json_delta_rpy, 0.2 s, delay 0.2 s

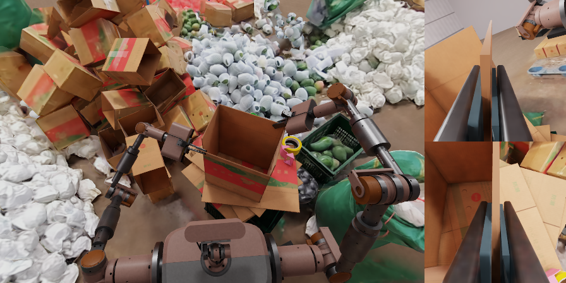R 498 -289 1132, 30 60 -75, 89 -46 -1, 3. L 402 22 1111, -46 -89 1, -78 41 -47, 3. Camera -119 12 1940, 56 -3 -83, -6 -100 -1

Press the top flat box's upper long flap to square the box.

{"right": {"position": {"x": -2.4, "y": -3.5, "z": -0.4}, "grip": 0.00}, "left": {"grip": 0.00}}
